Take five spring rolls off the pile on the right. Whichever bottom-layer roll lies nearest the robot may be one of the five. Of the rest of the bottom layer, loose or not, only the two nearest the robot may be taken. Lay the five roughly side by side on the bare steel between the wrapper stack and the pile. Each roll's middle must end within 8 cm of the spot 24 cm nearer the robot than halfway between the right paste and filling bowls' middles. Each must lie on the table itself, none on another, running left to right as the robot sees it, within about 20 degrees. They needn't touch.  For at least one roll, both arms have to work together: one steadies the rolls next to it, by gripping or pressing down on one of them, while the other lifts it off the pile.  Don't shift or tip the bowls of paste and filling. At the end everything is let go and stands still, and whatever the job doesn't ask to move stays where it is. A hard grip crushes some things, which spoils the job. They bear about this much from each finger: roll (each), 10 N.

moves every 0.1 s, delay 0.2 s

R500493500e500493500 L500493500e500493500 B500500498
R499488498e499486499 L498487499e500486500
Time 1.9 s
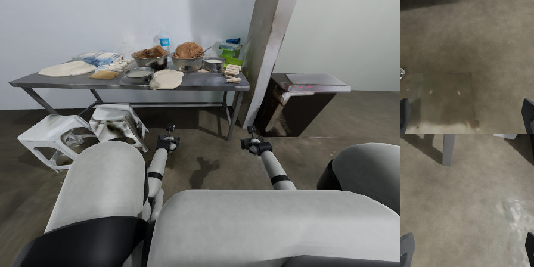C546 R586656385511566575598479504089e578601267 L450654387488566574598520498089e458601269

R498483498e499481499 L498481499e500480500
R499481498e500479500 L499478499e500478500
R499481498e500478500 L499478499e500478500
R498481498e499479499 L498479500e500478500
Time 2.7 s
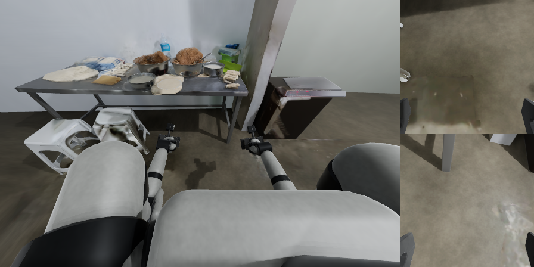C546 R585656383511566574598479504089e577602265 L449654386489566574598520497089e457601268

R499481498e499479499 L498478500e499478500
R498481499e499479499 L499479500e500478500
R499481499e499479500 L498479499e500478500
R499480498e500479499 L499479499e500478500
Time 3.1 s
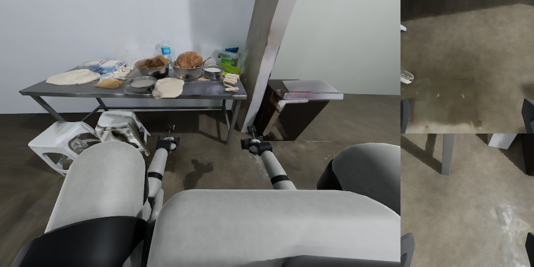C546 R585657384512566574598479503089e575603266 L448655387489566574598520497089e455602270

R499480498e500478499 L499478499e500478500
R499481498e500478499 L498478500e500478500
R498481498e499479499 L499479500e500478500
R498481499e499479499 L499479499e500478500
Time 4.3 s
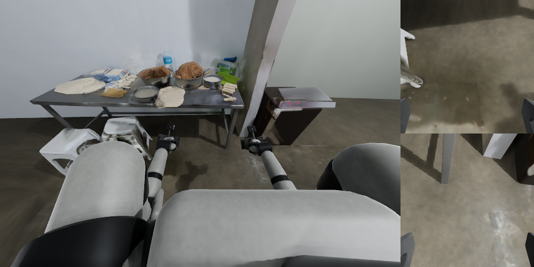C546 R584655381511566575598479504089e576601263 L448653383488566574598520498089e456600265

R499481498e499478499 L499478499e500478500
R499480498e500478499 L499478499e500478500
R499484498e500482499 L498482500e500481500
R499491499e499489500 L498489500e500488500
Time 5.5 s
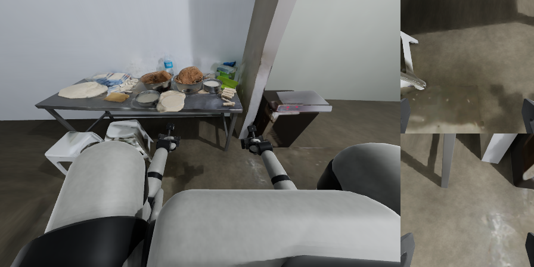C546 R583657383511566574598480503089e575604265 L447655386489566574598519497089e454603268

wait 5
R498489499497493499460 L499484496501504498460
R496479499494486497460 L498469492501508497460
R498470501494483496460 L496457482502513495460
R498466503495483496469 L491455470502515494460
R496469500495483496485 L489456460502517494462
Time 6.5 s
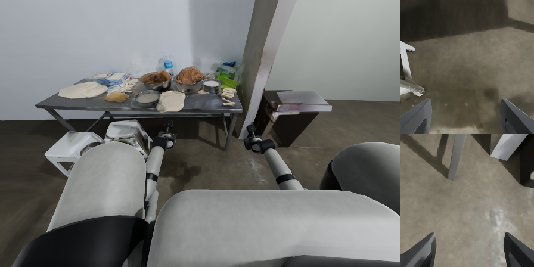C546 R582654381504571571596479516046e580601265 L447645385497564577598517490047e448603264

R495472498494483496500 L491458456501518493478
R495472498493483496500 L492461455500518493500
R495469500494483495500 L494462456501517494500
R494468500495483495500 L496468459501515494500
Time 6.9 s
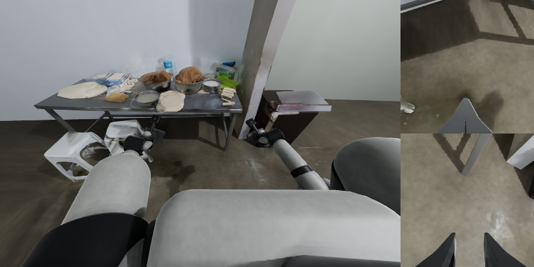C546 R579644380491577563588477541022e592593267 L442624371521560578594509468000e434599248

R494470499494483496500 L498472462500515494500
R495471498493483496500 L499476468500513495500
R495469499494483496500 L498478474501510496500
R494468500495483496500 L501484479501508496500
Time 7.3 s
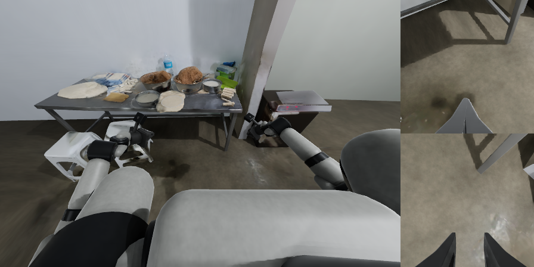C546 R575634379481584551575478563022e602580272 L438610355540556572587503450000e428595235

R493468500495483495500 L499487483501507496500e496491486
R493469499495483495500 L501493491501505497500e494491491
R494469500495483496500 L500499496
R496470499495483496500 L501501498
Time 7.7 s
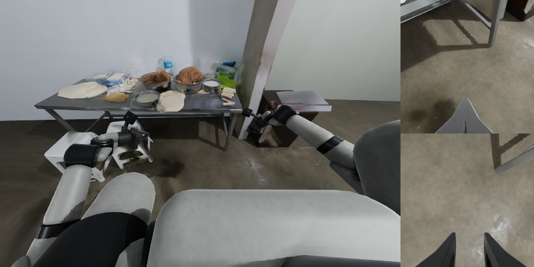C546 R570624377474589537556483581022e607567277 L437603348550553569581500441000e428593229

R494471499494483496500
R493471499494483496500
R493470499495483496500
R491470499495483496500 Le495493498
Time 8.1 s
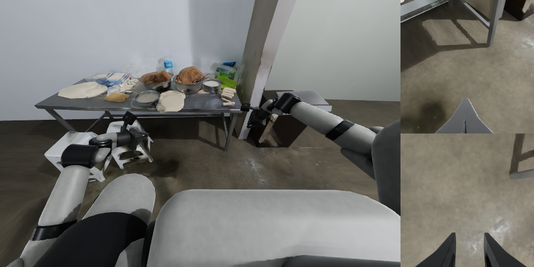C546 R567614375471593521534489593022e608556281 L437603348550553568581500441000e427591229

R490472498494483496500 Le494492498
R490475499495485496500 L498500500
R491478499496487497500
R495487500498493498500
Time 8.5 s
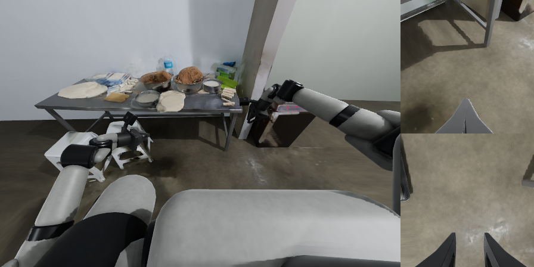C546 R563605373472596506511497599022e606548285 L438603347552553567580499440000e425590228

R499494501
hold
hold
hold
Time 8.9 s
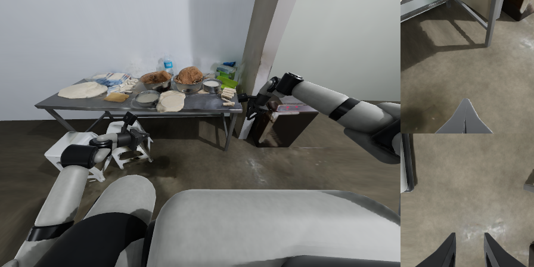C546 R561600373474596502503499600022e605546287 L438604347551552568580499440000e425590228

hold
B505500500
B510500500
B515499500
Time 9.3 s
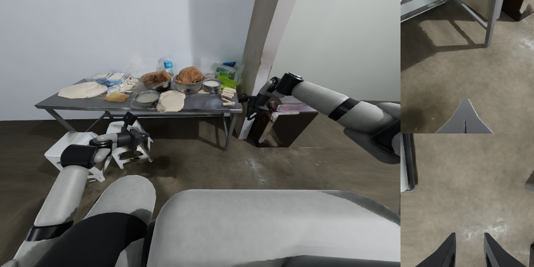C546 R562600373474597501503499600022e605546287 L438603347551552568580499440000e425590228

B518499500
B519499500
B519499499
B519499500
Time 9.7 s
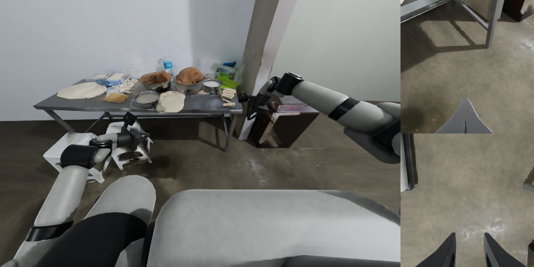C546 R562599374474597501503499600022e606545288 L439603348551552568580499440000e426589229

B520499500
B520498500
B520498500
B520498500
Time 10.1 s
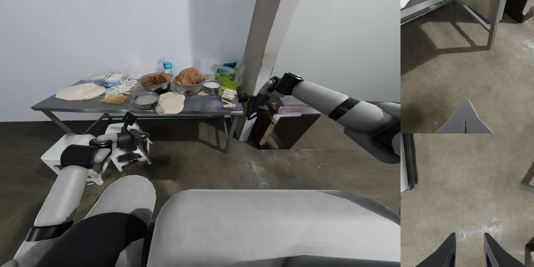C546 R562601374474597501502499600022e606546288 L439604346551552568581499441000e427591227

B519498500
B519498500
B519498500
B520498500
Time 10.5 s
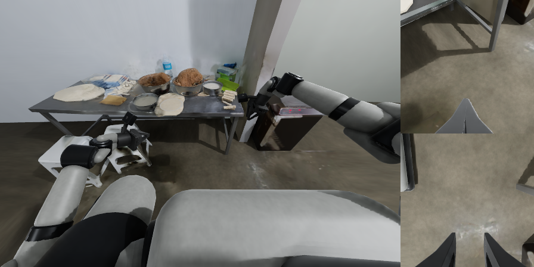C546 R563600375474597501502499600022e607545289 L440603348551552568580499440000e427590229

B520498500
B520499500
B520499500
B519499500
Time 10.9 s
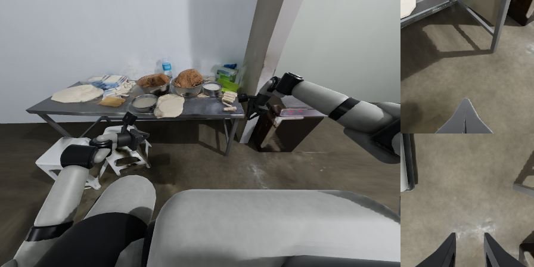C546 R562600373474597501503499600022e606545287 L439603347551552568580499440000e426590228

B519498500
B519498500
B519498500
B520498500
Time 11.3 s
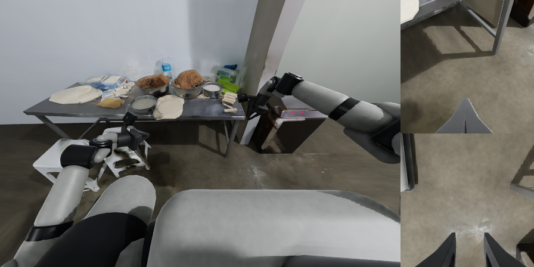C546 R565600377474597501502499600022e609545291 L442603350551552568580499440000e430590231

B520498500
B520498500
B520498500
B520499500
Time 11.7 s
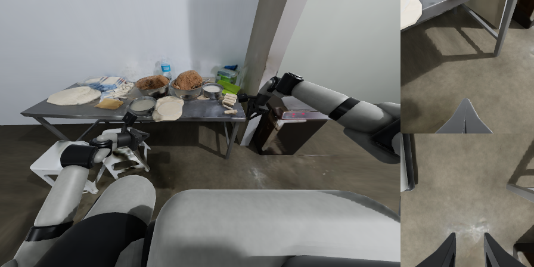C546 R558598373474597501502499600022e601543287 L434601346551552568580499440000e422588226

B519499500
B519499500
B519498500
B519498500
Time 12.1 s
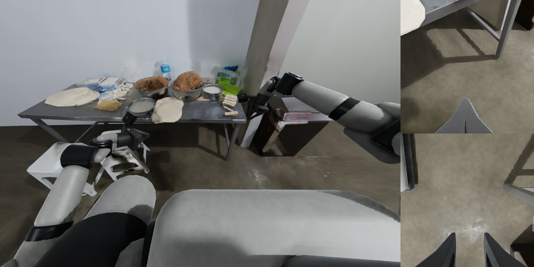C546 R557600375474597502503499600022e600545289 L433603349552552568580499440000e420589230

B520498500
B520498500
B520498500
B520498500
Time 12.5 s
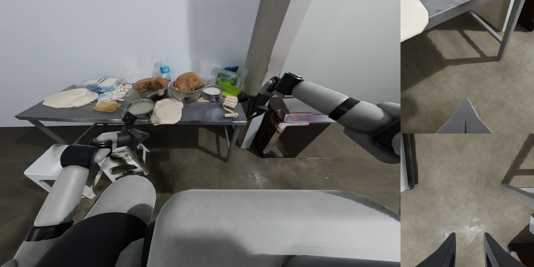C546 R562602375474597501502499600022e606547289 L438605347551552568580499440000e427592228

B520498500
B519499500
B519499500
B519499500
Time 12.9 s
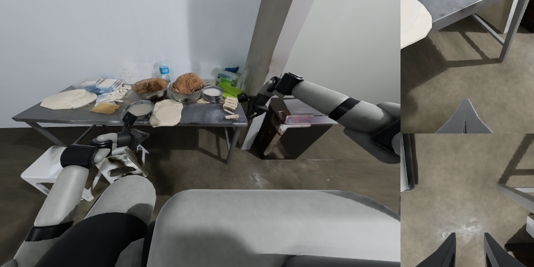C544 R560593376474597501502499600022e604539290 L437597349551552568580499440000e425583230

B519498500
B520498500
B520498500
B520498500
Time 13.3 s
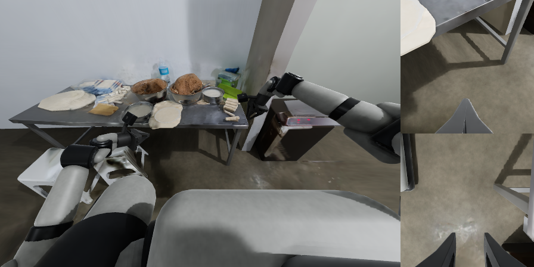C546 R565602374474597501502499600022e608547288 L441605347551552568580499440000e429592228

B520498500
B520498500
B519498500
B519499500
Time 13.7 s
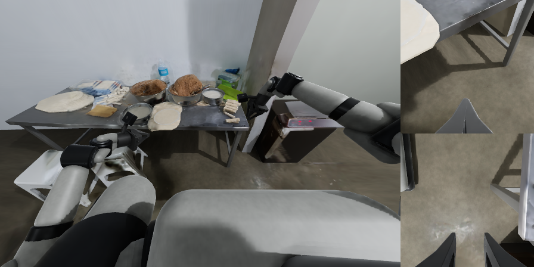C546 R562598375474597501502499600022e606543289 L439601348551552568580499440000e426587229

B519499500
B519499500
B520498500
B520498500
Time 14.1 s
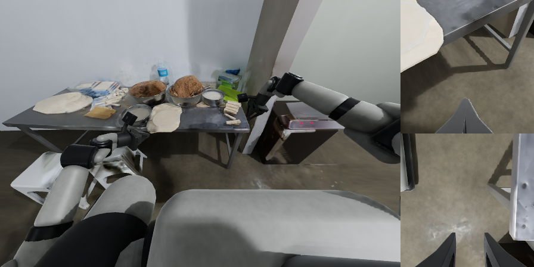C546 R562597376474597502503499600022e605542289 L438600350552552568580499440000e425587231

B520498500
B520498499
B520498500
B519498500
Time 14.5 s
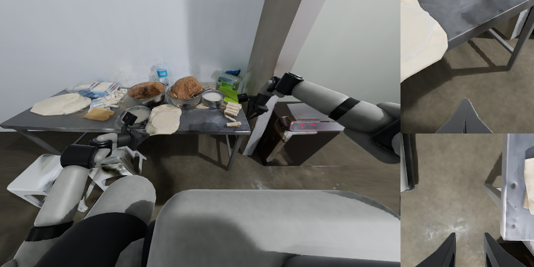C546 R561600374474597501502499600022e605545288 L437603347551552568580499440000e425590228

B519498500
B519499500
B519499500
B520499500
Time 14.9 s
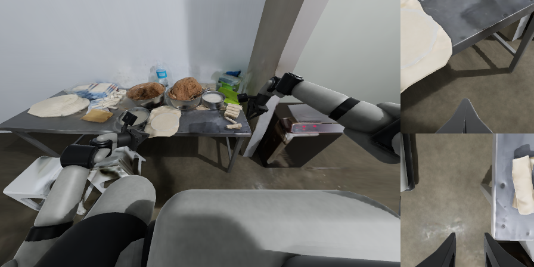C546 R563599374474597501502499600022e607544288 L440602347551552568581499441000e428588227

B520498500
B520498500
B520498500
B520498500
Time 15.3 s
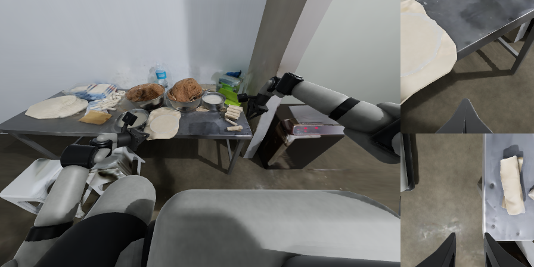C546 R564601373474597501503499600022e607546287 L440605347551552568580499440000e427591228

B519498500
B519498500
B519498500
B519499500
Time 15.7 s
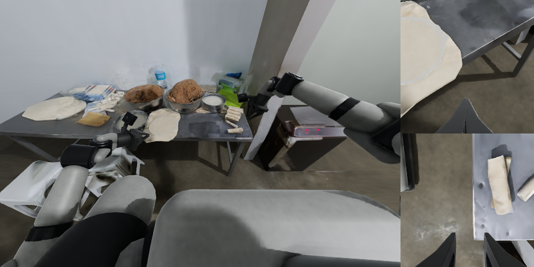C546 R563600374474597501502499600022e607545288 L440603347551552568580499441000e428590228

B520499500
B520499500
B520498500
B520498500
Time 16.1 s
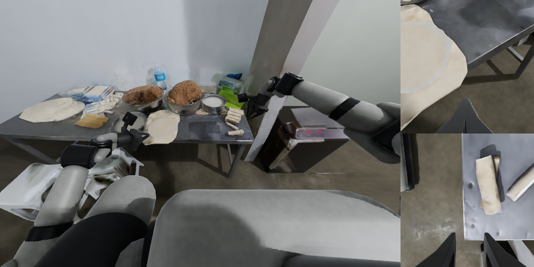C545 R558596380474597501501499600022e603541295 L435599352550552569581499441000e425586232

B519498500
B519498500
B519498500
B519498500
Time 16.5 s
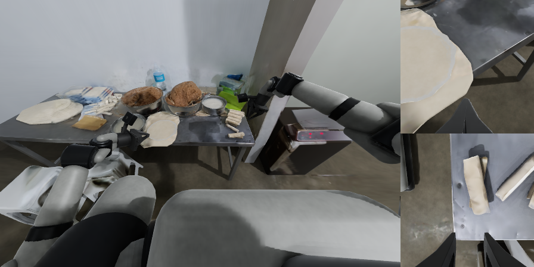C546 R564601375474597502503499600022e607546288 L441604349552552568580499440000e427590230

B520498500
B520499500
B520499500
B520499500
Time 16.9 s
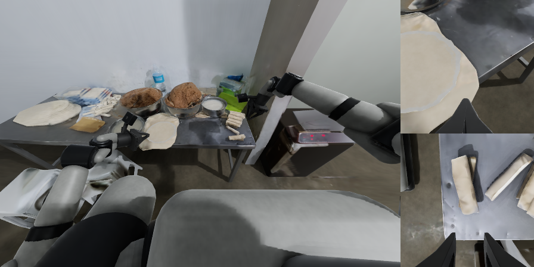C546 R565603377474597501501499600022e609548291 L441606348550552569581499441000e431592229

B519498500
B519498500
B519498500
B519498500
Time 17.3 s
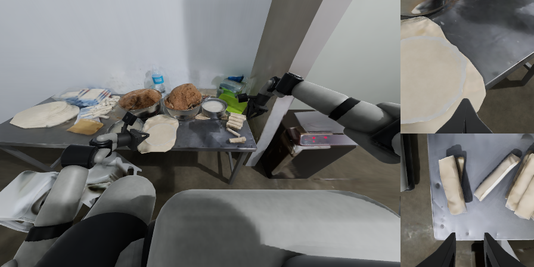C546 R563601374474597502503499600022e605546287 L439604348552552568580499440000e425590229

B520498500
B520498500
B520498500
B520498500
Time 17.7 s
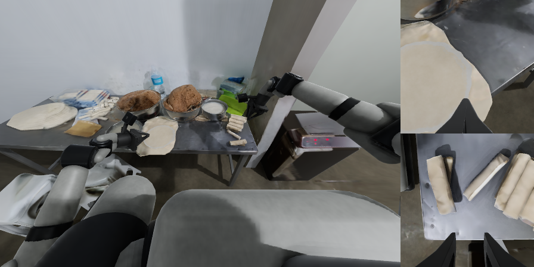C547 R562600373474597501503499600022e605545286 L439603346551552568580499440000e426589227

B520499500
B519499500
B519499500
B519498500
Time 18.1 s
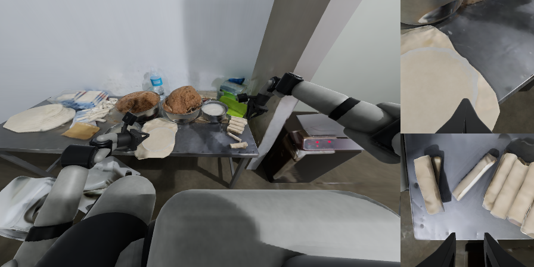C546 R562601374474597501502499600022e606546288 L439604347551552568580499441000e427591228

B519498500
B520498500
B520498500
B520498500
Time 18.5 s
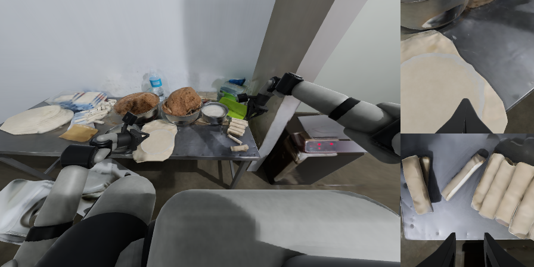C546 R563604375474597501502499600022e607549289 L440607348551552568580499440000e428593229

B520498500
B519498500
B519499500
B519499500
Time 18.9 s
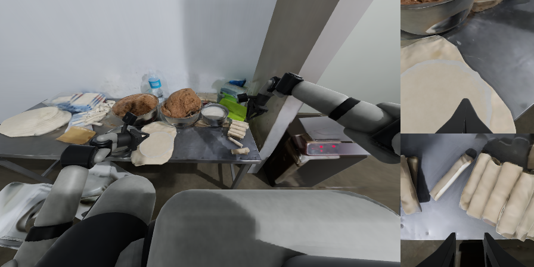C546 R564601374474597501502499600022e608547289 L441605347551552568581499441000e430591227

B519499500
B520498500
B520498500
B515498500
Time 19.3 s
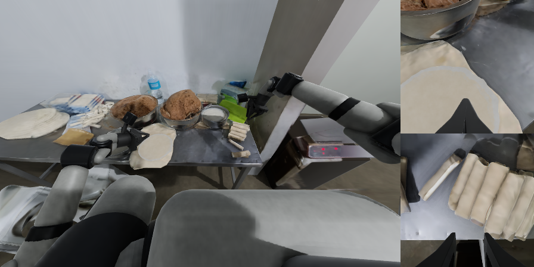C546 R565598372474597501502499600022e608543287 L441601345551552568580499441000e429587226

B510499500
B505499500
hold
hold
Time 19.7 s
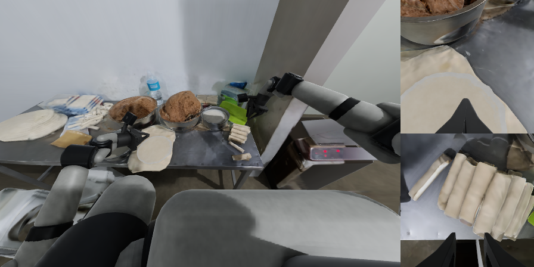C546 R560600370474597501502499600022e604545284 L437603343551552568580499441000e425590224

hold
R501509506500506501500 L514499501
R501518512500511501500 L529500501500502500500
R501527516500515500500 L550503502499505499500
R500532516500517500500 L555503505500504499500
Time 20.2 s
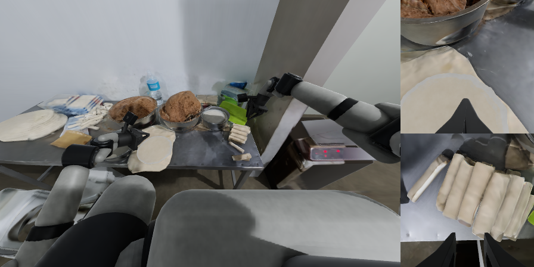C546 R560601372474597502506500600022e603546285 L439603343550553569581500441000e425590224

R499531512500516501500 L561503508501505499500
R498528508500513501500 L562504510501505500500
R500521505500510500500 L562505511501507501500
R501514504501508500500 L560506511500507502500
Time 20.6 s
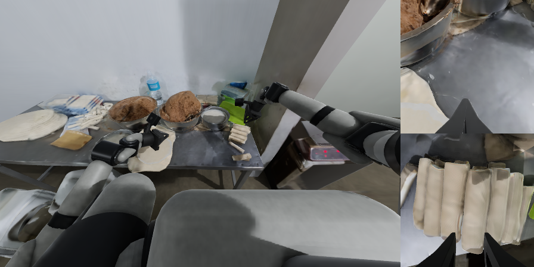C546 R561613377475596507528500596022e598553289 L462606346555551566577498437000e421587230

R501505503501505500500 L558503515501505501500
R501501502 L556498521504504502500
R502499502 L557497524504504500500
R502499502 L559499523503505499500e531519541
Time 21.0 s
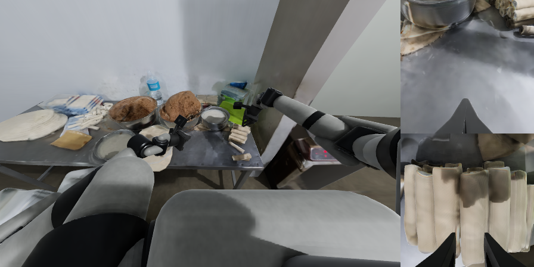C546 R560618378475597509535501594022e596556289 L488612348561553559571497430000e415579247

R502499502 L559501524503505499500e534516541
R503499502 L559501524503505500500
R502499502 L559502525503503500500
L561504524
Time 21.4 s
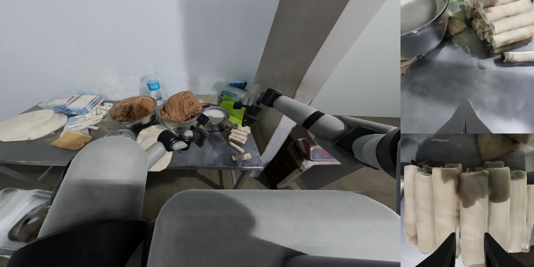C546 R561618378475597509536500593022e596556290 L511616356565551556566498425000e428587262

L555505524
L551504523
L543502522
L539501520
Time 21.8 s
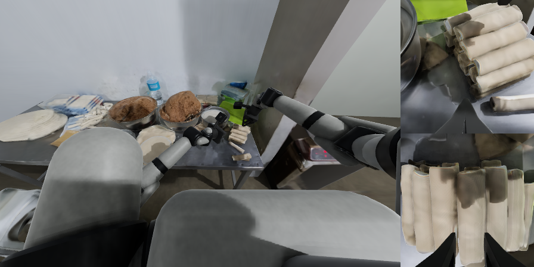C546 R561618378476596509536500593022e596556290 L533621365566551555565499424000e445592274

L531500517
L527501514
L520499510
L516498507
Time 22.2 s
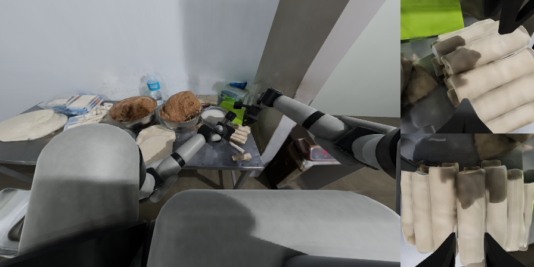C546 R561618378475596510536500593022e596557290 L545624373565551556566499425000e458592281

L510496503
L506496500
L504496499
L504496499
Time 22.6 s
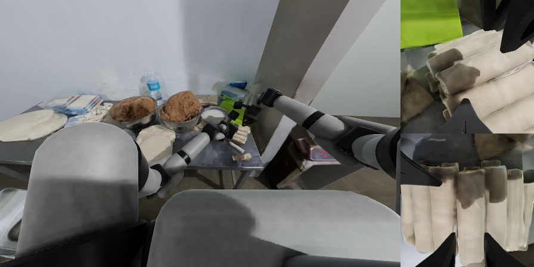C546 R561618378475596510536500593022e596557290 L549625376565551557566499425000e462592284

L504496499
L505496499
L504496499
L503497500
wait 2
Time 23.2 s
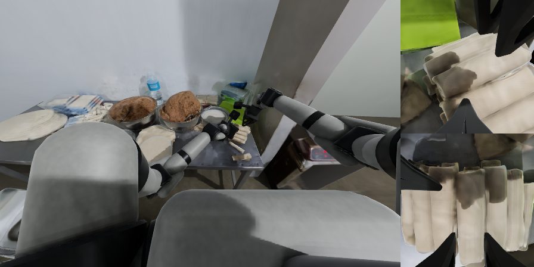C546 R561618378475596510536500593022e596557290 L550624375565550556565500424000e462592284

hold
hold
L500503500
L501507500
L501511500
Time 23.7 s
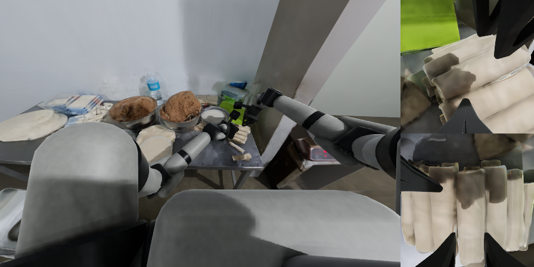C546 R561618378476596510536500593022e596557290 L550624376566550556565500424000e463591284

L501509499
L500509499
L500512498
L500514498
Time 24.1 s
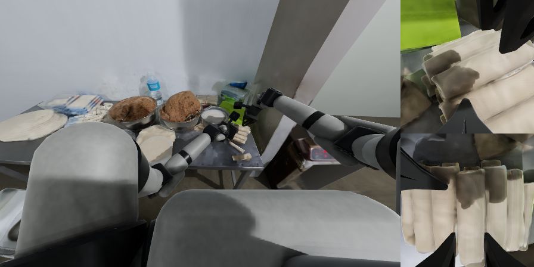C546 R561618378476596510536500593022e596557290 L550626376566550557565501424000e463591284

L500510497
L499508496
L498508496
L498508496
